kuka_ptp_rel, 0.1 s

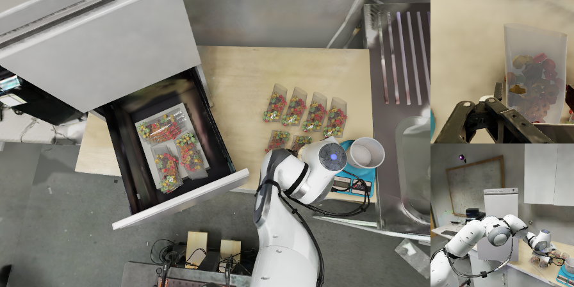R joints -49 47 16 -87 -7 141 -17, 615 -419 22, 18 2 -98, 28 96 7, 75. Camera 438 -208 952, 24 12 -96, 3 -99 -11

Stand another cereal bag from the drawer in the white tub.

PTP_REL {A1 -0.03, A2 -0.98, A3 0.15, A4 0.23, A5 0.20, A6 -1.29, A7 0.18}
GRIP(74.2)
